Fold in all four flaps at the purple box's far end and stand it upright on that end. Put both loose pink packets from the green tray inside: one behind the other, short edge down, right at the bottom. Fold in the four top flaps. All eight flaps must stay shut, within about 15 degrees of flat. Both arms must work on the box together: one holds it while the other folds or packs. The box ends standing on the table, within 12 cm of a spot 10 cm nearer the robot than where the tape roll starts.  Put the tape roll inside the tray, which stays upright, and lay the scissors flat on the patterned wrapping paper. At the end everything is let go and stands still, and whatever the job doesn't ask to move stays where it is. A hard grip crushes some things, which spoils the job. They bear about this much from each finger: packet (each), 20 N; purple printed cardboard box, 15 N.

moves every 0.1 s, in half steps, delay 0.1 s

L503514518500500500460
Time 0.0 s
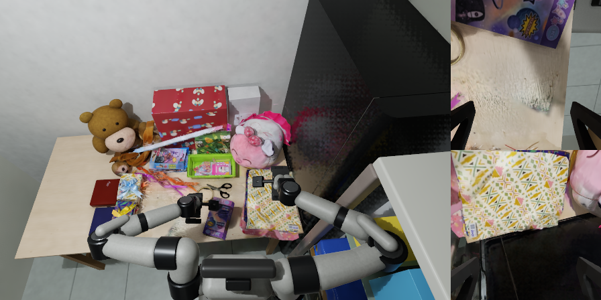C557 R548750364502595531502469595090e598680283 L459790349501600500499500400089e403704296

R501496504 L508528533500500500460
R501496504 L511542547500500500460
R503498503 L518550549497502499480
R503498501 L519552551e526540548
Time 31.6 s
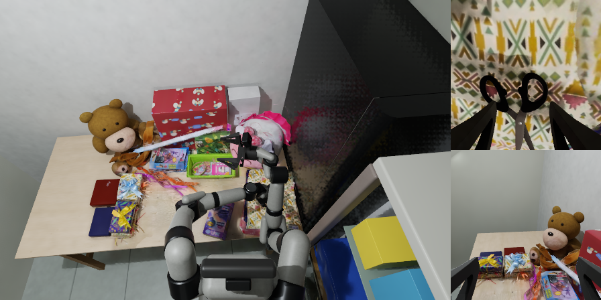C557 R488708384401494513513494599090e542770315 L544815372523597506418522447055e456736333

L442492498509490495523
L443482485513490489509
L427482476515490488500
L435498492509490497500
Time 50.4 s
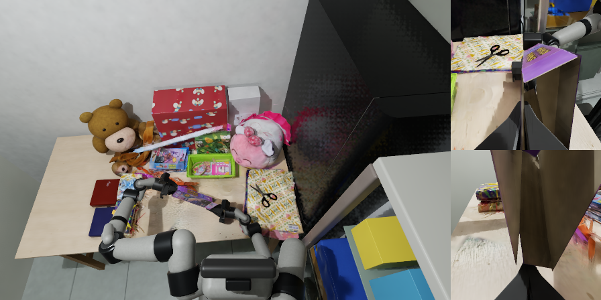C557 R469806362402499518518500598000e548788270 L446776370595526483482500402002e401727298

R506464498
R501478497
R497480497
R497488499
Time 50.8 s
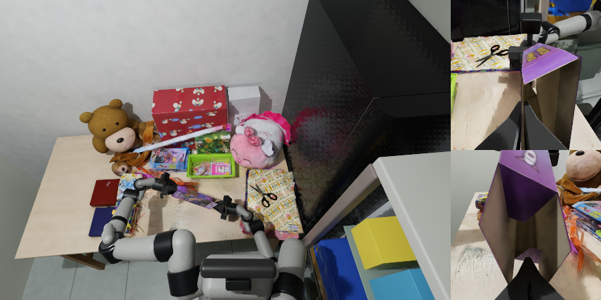C557 R470798363402500519519499598000e550787268 L446776370595526483482500402002e401727298

hold
R519504499
R534508500
R540510500
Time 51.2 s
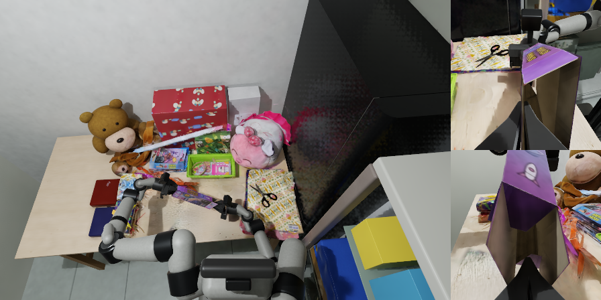C557 R472798363402499519519500598000e550787268 L446776370595526483482500402002e401727298

R523506498
R516500498
R519500499
R523502500
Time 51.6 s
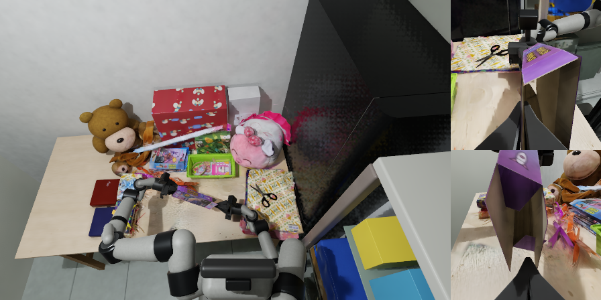C557 R476799363402500519519501598000e552787267 L446776370595526483482500402002e401727298

R518502497
R516502498
R517500500
R516502498
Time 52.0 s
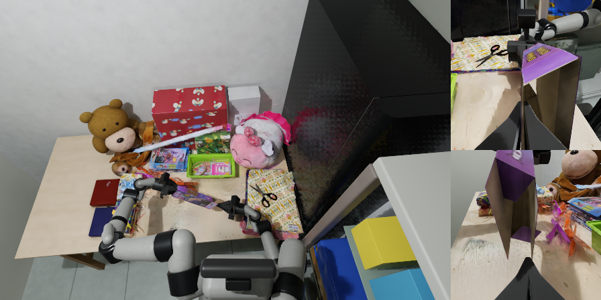C557 R480800363402500519519500598000e554787267 L446776370595526483482500402002e401727298

R512502498
R506500498
hold
hold
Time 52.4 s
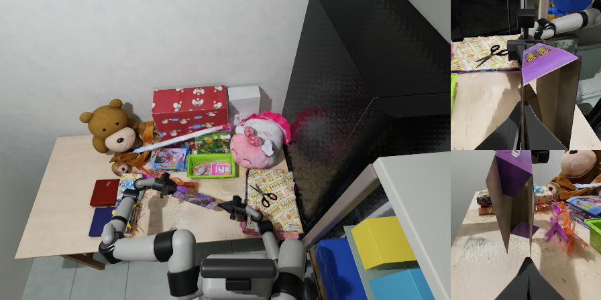C557 R482800363402500519519500598000e554787267 L446776370595526483482500402002e401727298

hold
hold
hold
hold
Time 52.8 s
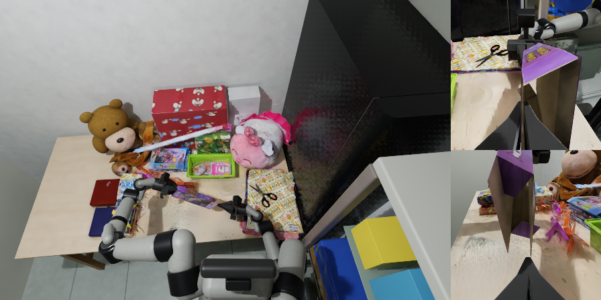C557 R482800363402500519519500598000e554787267 L446776370595526483482500402002e401727298

R502484527
R505470554
R506476549
R481476529
R455482510
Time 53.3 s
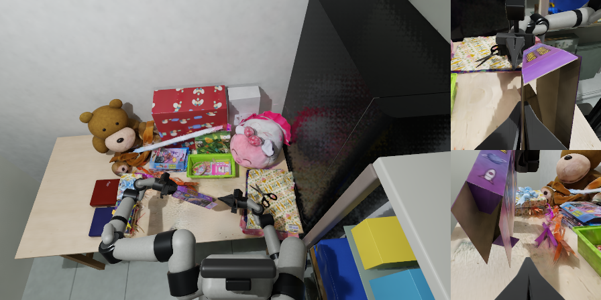C557 R483796369402500518518498598000e554787272 L446776370595526483482500402002e401727298

R457488482
R474492459
R482498458
R479510461
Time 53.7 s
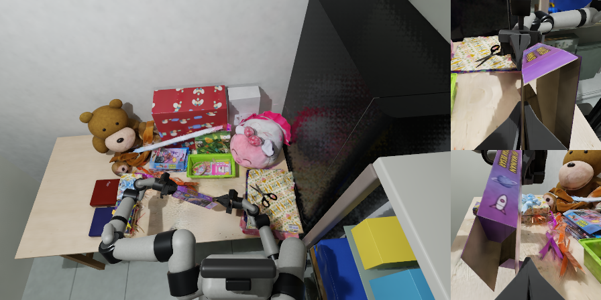C557 R477791366402498518518498598000e552787270 L446776370595526483482500402002e401727298

R479502478
R479494489
R488500496
R494502500
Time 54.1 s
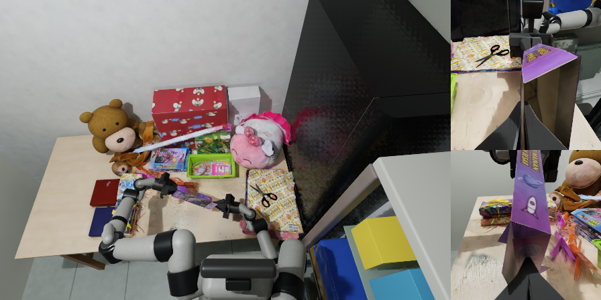C557 R473792361402499518518499598000e553787266 L446776370595526483482500402002e401727298

R521516494
R548528486
R551532483
R519518459
